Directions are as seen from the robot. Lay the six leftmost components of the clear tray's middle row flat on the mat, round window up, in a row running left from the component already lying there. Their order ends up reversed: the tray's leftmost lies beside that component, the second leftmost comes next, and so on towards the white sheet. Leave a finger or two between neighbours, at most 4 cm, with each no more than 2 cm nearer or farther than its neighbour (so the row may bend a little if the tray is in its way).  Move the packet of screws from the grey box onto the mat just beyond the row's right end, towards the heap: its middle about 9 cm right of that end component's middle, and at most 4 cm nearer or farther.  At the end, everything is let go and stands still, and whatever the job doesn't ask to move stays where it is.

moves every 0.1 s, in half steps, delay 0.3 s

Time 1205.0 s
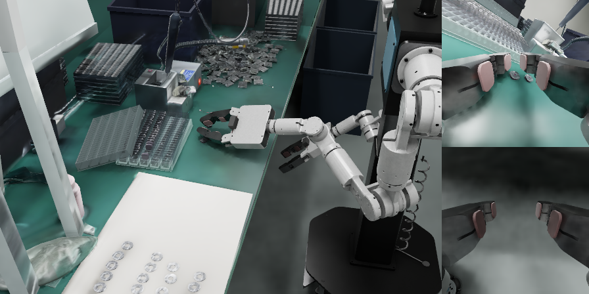C536 R577900771427567515520499598101e710772723 L484787674417532545528453584033e616779558 E500528

L498478498494502501520
L496476499488502500520
L494466499486502503500
L496466501486502501500
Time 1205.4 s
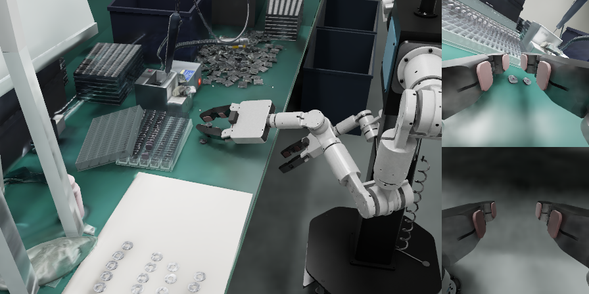C536 R577900771427567515520499598101e710772723 L484784674417534543528459587053e612778560 E500528

L496478501494500499500
L494476501494500501530
L494474499486502503532
L492468500486502503509
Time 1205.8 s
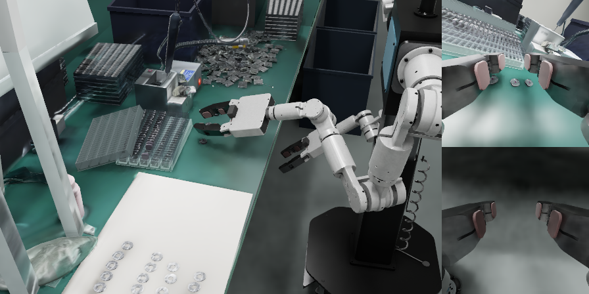C536 R577900771427567515520499598101e710772723 L483777673416537541529468590055e607776563 E500528

L492468502486502501500
L494476501490500500500
L490474502492500500518
L490472500488502500517
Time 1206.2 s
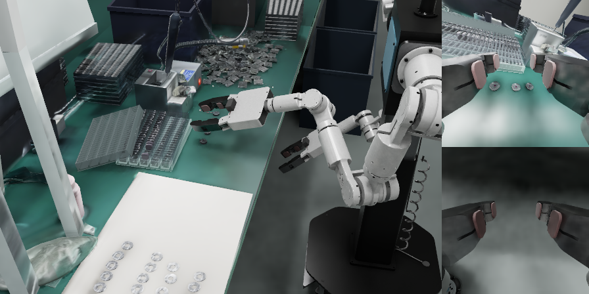C536 R577900771427567515520499598101e710772723 L481773672417541537530478593085e602773568 E500528

L488468500488502500505
L488470500487500498500
L490472502489500498500e456468517
L495484503e469482500
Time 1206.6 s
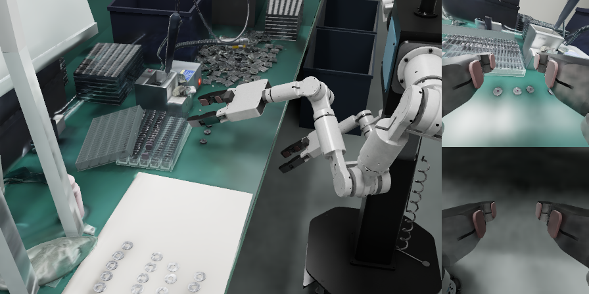C536 R576900771427567515520499598101e710772723 L480767673417544535531485594102e596768573 E500528

L496490501
hold
hold
hold
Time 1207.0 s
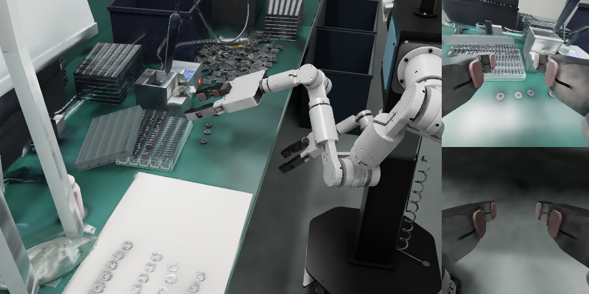C536 R577900771427567515520499598101e710772723 L478763673417546533531489594102e589763576 E500528

L487504498e487494495
L449512490493498497500e449470488
L400518469487492495500e409438485
L364504439488484492500e388414479
L354486411490480492500e391402475
L372472409495480493500e411408475
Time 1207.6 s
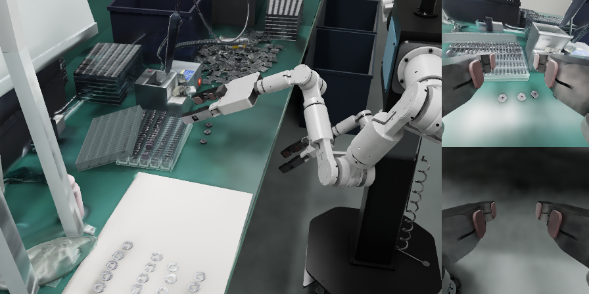C536 R576900771427567515520499598101e710772723 L468768670418551528529493596102e580757573 E500528

L415468433499484496500e446436484
L466482472500494500500e478474494
L493494497
hold
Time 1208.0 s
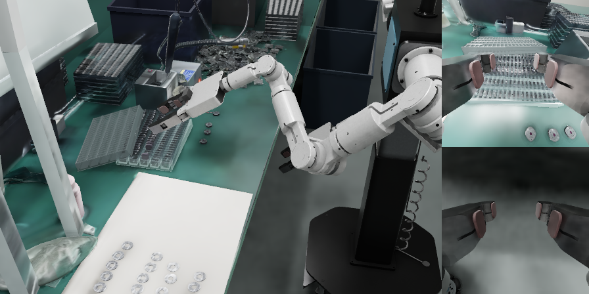C536 R576900771427567515520499598101e710772723 L442763652418556515514495599102e563742569 E500528

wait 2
L500506500
L500512500
L500514500
L500514500
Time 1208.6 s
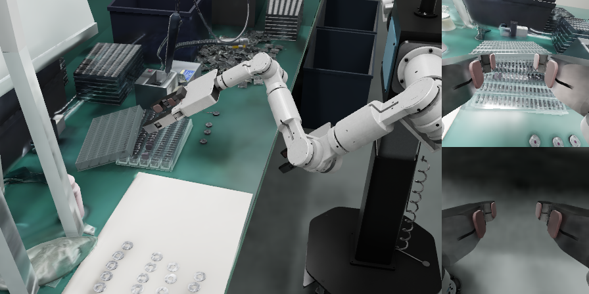C536 R576900771427567515520499598101e710772723 L442764652418556515515495599102e561740569 E500528

L500512500
L500510500
L500508500
L500506498
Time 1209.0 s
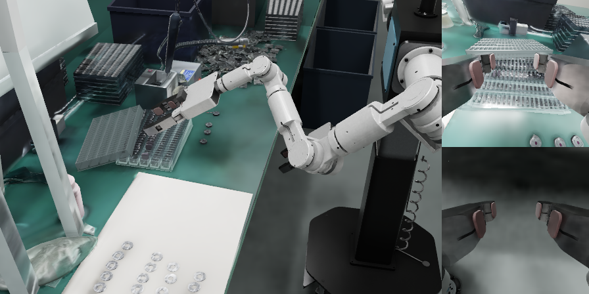C536 R576900771427567515520499598101e710772723 L442767653419556515515495599102e562741568 E500528

L498508498
L498508500e508506509
L500506500e508506511
L502506500
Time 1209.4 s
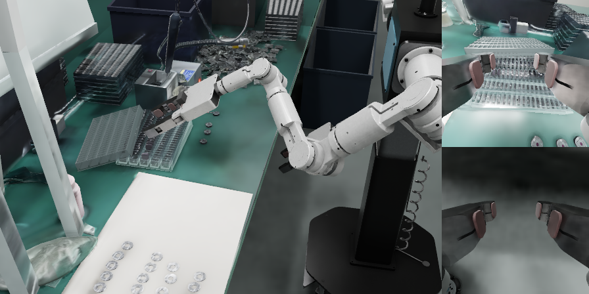C536 R576900771427567515520499598101e710772723 L442768653419556515515495599102e563742568 E500528

L500506500
L500504502
L500504500
L498504500
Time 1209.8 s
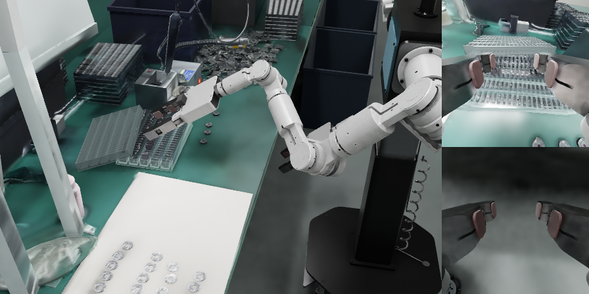C536 R576900771427567515520499598101e710772723 L442770652418556515515495599102e564743568 E500528

L500506500
L500506500
L500506500
L500504500
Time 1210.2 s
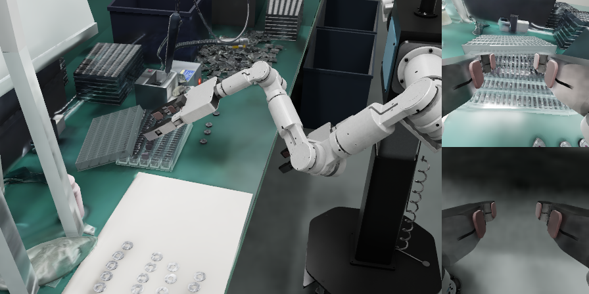C536 R576900771427567515520499598101e710772723 L442771652419556515515495599102e564743568 E500528

L500506500
L498502500
hold
hold
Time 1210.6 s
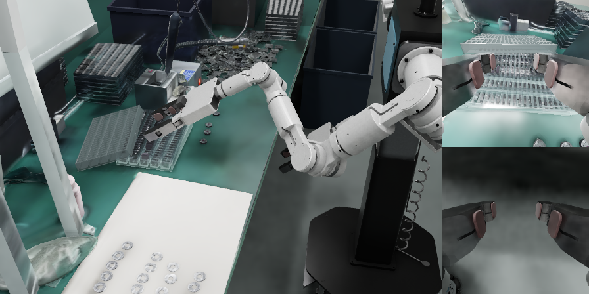C536 R576900771427567515520499598101e710772723 L442772653419556515515495599102e564744568 E500528

hold
L500502498
L499504496
L497504495
L497504495
L499504496
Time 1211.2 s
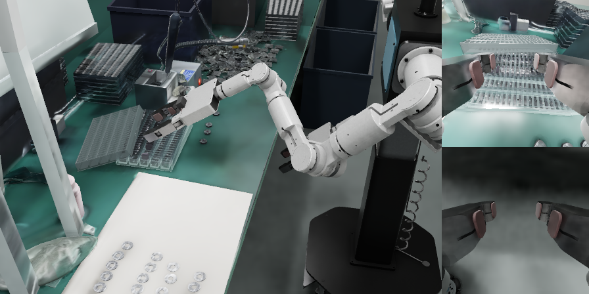C536 R576900771427567515520499598101e710772723 L441773652419556515515495599102e564744568 E500528

hold
L500504500
L498504500
L500506500
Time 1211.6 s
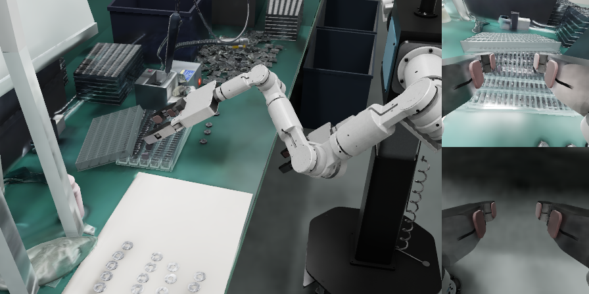C536 R576900771427567515520499598101e710772723 L441774651419556515515495599102e564744567 E500528

hold
L500504498
L500504500
L500506500
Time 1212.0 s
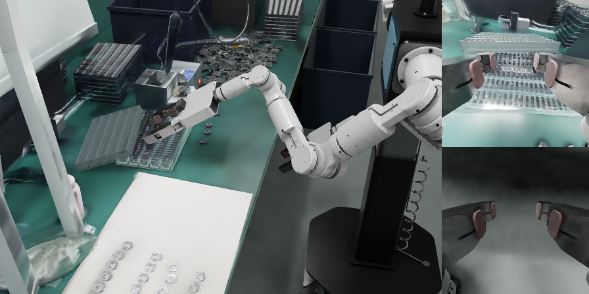C536 R576900771427567515520499598101e710772723 L441774652419556515515495599102e565745567 E500528

hold
L500504498
L500504500
Le506504509
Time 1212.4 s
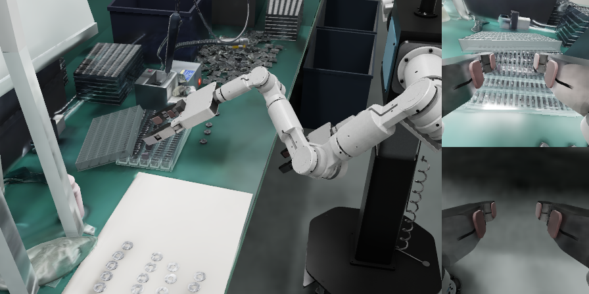C536 R576900771427567515520499598101e710772723 L441775651418556515515495599102e565745567 E500528

Le506504509
hold
hold
hold
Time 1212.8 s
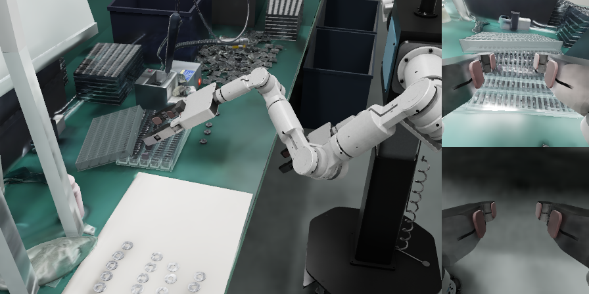C536 R576900771427567515520499598101e710772723 L440775651418555515515496599102e565746567 E500528

L498502502
L497504505
L496504503
L496502501
L496502501
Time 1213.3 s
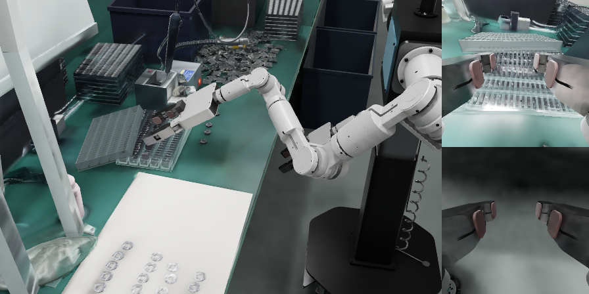C536 R576900771427567515520499598101e710772723 L440775652418555515515496599102e566746567 E500528

hold
L498502500
L496502501
L496502499
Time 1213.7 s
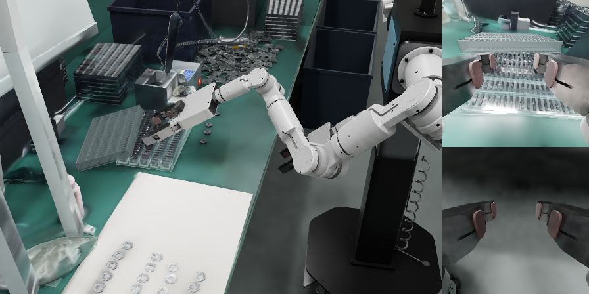C536 R576900771427567515519499598101e710772723 L439775652418555515515496599102e566745568 E500528

L498502500
L496502501
L496502501
hold
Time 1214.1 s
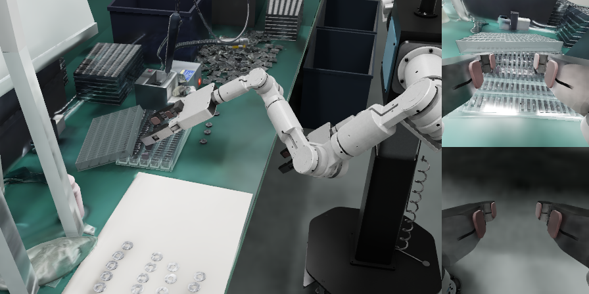C536 R576900771427567515519499598101e710772723 L439776652418555515515496599102e566745568 E500528

hold
L502500500
L504498499
hold
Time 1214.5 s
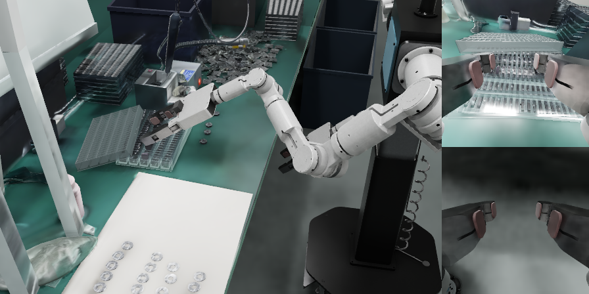C536 R576900771427567515519499598101e710772723 L438776652418555515515496599102e565745568 E500528

hold
L498502500
L498504500
L498502500
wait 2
L502500500
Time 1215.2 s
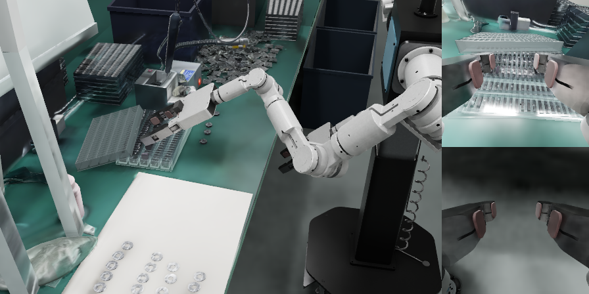C536 R576900771427567515519499598101e710772723 L438776652418555515515496599102e566745568 E500528

L504498497
L504498497
hold
L498502502
L496502501
hold
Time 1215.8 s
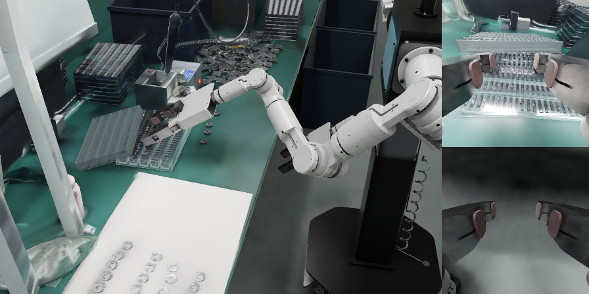C536 R576900771427567515519499598101e710772723 L439776652418555515515495599102e566745568 E500528

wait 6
L502500502
L503498504
L498494502
L494490501
L494486501
L494484501
